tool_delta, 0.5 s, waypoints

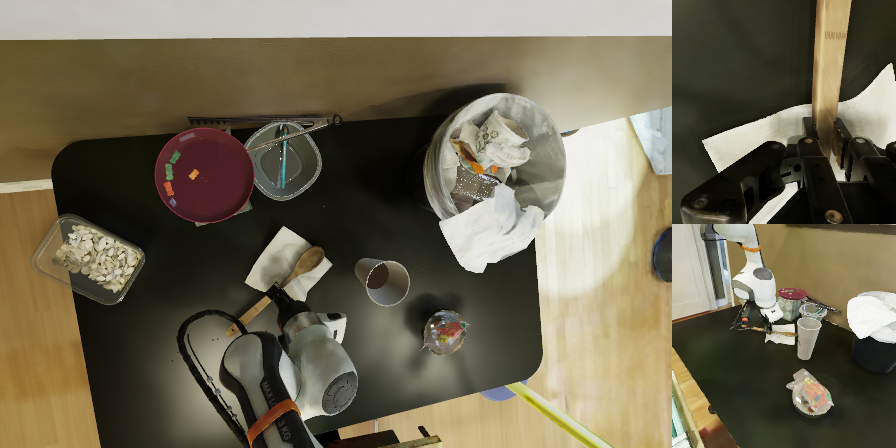R 27 813 -204, -25 93 26, -61 -36 71, 16. Camera 840, 21 98 -5, 98 -21 0

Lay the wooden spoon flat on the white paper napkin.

R490510505498498500484
